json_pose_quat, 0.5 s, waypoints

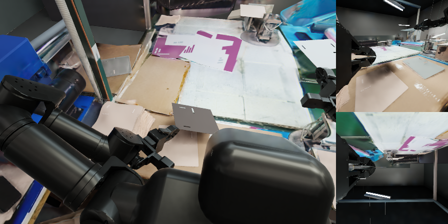R 656 -371 308, 99 13 0, 0 0 100, 2. L 361 162 142, 79 -49 -36, -31 19 -93, 2. Camera -64 100 802, 61 13 -78, 21 -98 0
{"right": {"position": [0.656, -0.371, 0.308], "rotation": [0.466, 0.466, 0.532, 0.531], "gripper": 0.002}, "left": {"position": [0.361, 0.162, 0.142], "rotation": [0.275, -0.399, 0.723, -0.493], "gripper": 0.002}}

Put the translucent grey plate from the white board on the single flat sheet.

{"right": {"gripper": 0.000}, "left": {"position": [0.293, 0.214, 0.140], "rotation": [0.245, -0.375, 0.748, -0.490], "gripper": 0.000}}
